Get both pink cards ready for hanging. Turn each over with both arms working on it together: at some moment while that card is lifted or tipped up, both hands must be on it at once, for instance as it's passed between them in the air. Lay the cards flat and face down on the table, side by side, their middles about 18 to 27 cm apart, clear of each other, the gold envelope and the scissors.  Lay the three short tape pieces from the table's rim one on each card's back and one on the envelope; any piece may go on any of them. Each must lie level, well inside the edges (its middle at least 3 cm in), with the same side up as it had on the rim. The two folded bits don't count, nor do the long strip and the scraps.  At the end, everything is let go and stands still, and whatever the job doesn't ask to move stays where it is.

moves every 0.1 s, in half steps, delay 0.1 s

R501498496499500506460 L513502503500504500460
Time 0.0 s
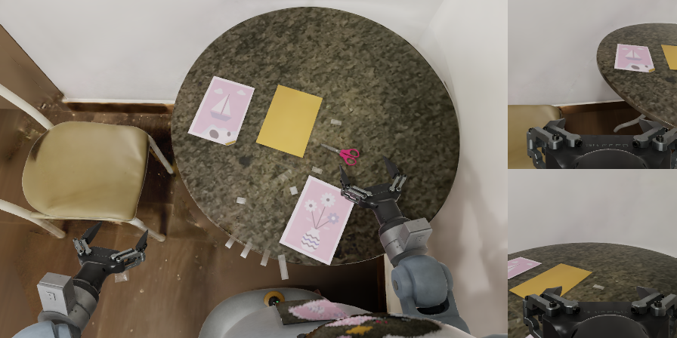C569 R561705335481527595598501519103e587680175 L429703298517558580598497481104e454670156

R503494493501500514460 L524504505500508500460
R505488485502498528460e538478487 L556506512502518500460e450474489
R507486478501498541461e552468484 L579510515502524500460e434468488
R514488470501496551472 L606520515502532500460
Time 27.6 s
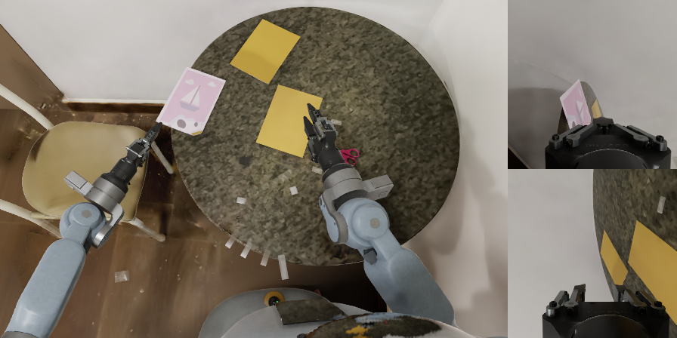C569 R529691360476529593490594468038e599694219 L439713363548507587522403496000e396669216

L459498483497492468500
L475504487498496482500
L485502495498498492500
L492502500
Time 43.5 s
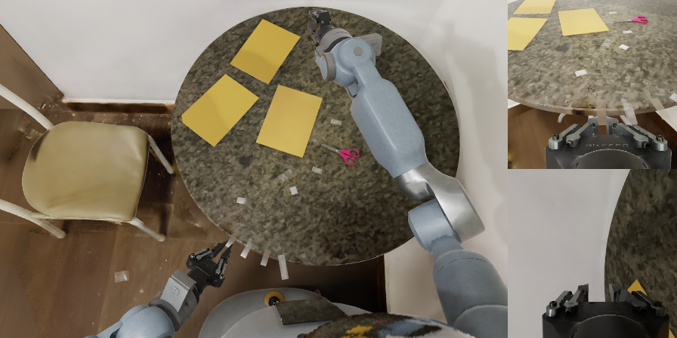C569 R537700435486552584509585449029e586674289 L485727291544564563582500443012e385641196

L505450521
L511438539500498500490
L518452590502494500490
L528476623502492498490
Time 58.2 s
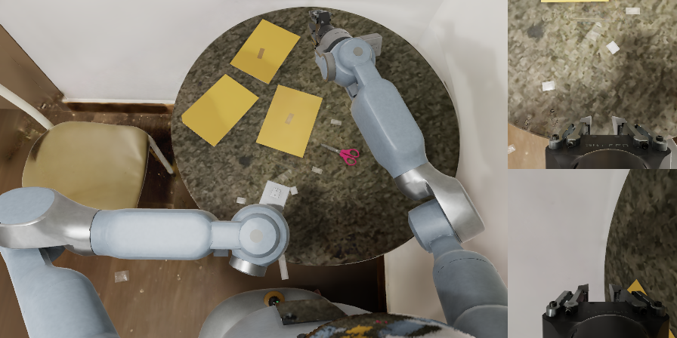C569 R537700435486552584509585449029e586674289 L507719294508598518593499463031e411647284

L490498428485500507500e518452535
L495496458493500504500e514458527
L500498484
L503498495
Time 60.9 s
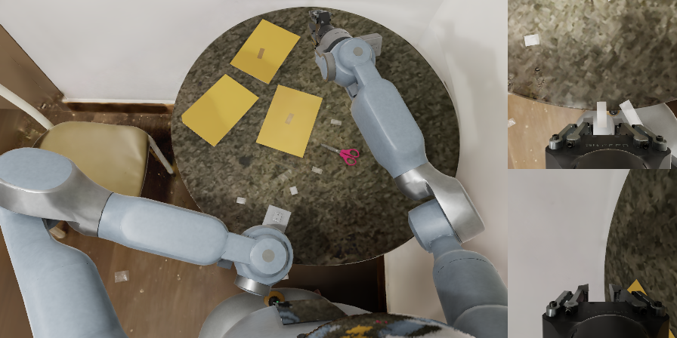C569 R537700435486552584509585449029e586674289 L505728281503600509593500464018e417634293

L500500498500500500495
L500500500500500500495
L500500500500502500495
L500486500
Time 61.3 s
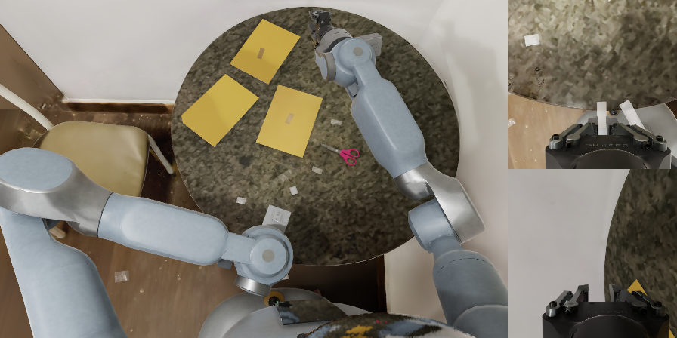C569 R537700435486552584509585449029e586674289 L505728281503600509593500464012e417633294

L500472500
L497452521500496500490e496440511
L489438541502492500490e487422507
L476456594504486499490
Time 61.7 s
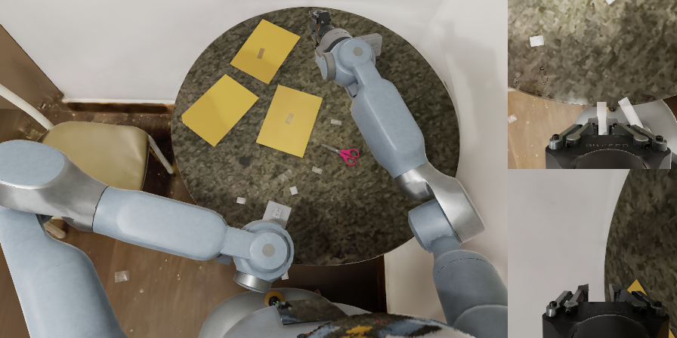C569 R537700435486552584509585449029e586674289 L504722282503600507594500465012e416628294

L468482622502480500490
L459494645502474502490
L461494644502474500490
L459494645502472500490
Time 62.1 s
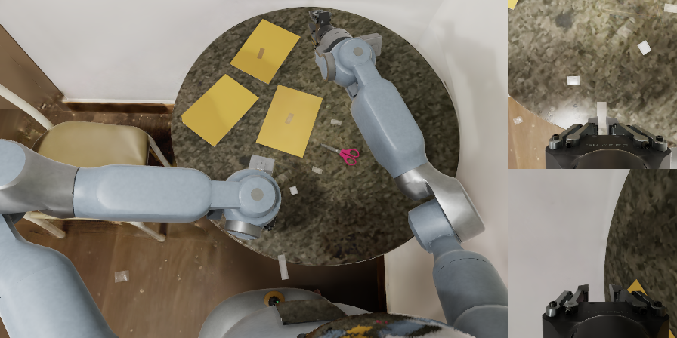C569 R537700435486552584509585449029e586674289 L498718304502600508597500477012e410620291

L459494645502472500490
L459494645502474500490e502510500
L457494645502474502490e510516506
L458498639502474500490
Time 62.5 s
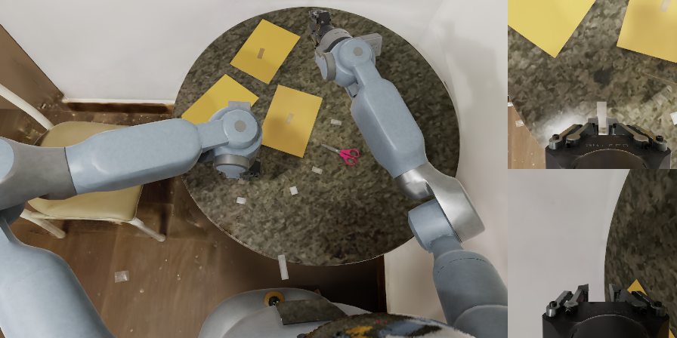C569 R537700435486552584509585449029e586674289 L490717331500600508600500494012e410619291

L458496639502474500490
L456496639500474500490
L458494641502474500490
L456494639502472500490e549528528
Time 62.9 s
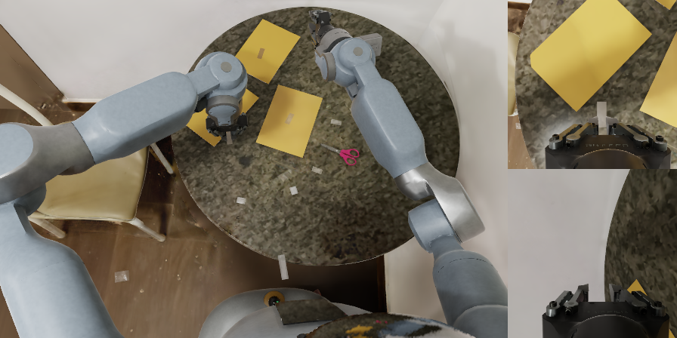C569 R537700435486552584509585449029e586674289 L483717357499600508600500510012e416621295

L456496633502474500490e558536530
L469530587500482500490
L478556546500488500490
L491556514
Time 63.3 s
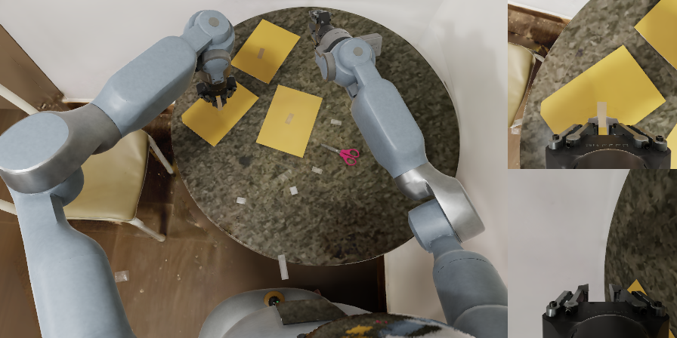C569 R537700435486552584509585449029e586674289 L477719379498600509597500523012e425626300

L493538504e510534498
L497514503e503522497
L500506500
L498498502
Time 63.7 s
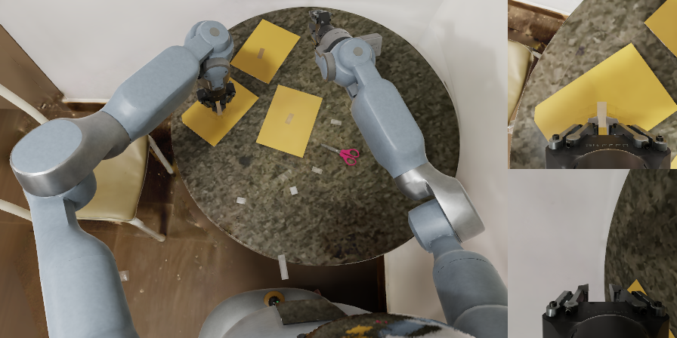C569 R537700435486552584509585449029e586674289 L476726379498600509597500524012e427631300

L498498502
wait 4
L498498502500500500538
L500498502500500500538
L500498502500500500532
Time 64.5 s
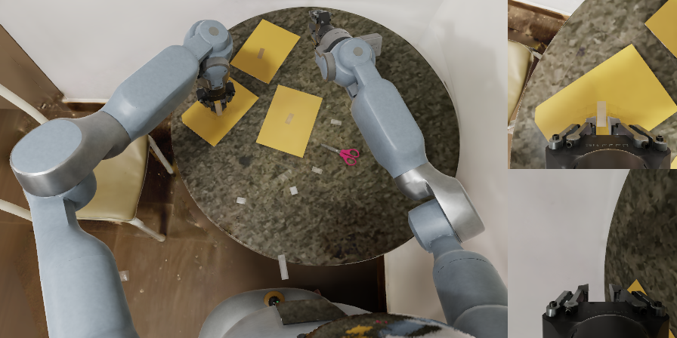C569 R537700435486552584509585449029e586674289 L475726380498600509597500524027e427631300

L502498500500500500513
hold
hold
hold
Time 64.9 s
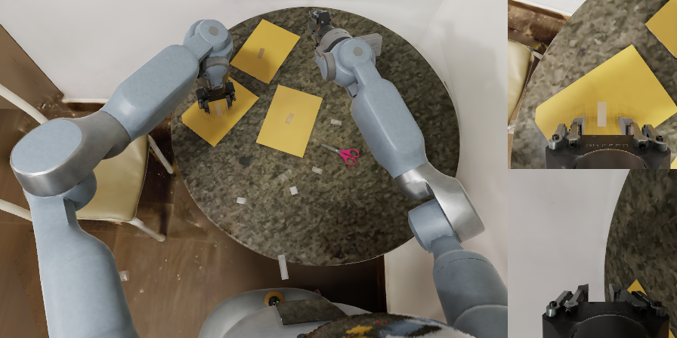C569 R537700435486552584509585449029e586674289 L475726380498600509597500525049e427631300

hold
L500486500
L500472500
L475444508515500503500
L449428512528500508500
L419430512546502512500
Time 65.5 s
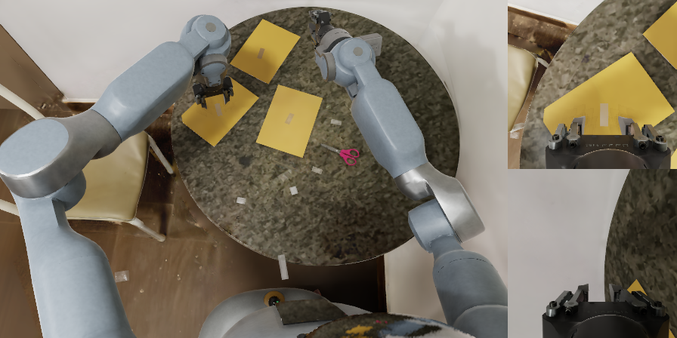C569 R537700435486552584509585449029e586674289 L472718381495599515597501526049e421628297

L410438510559504515500
L423456452552504513500
L461464402541506509500e399512390
L507484377519508504500e434518417
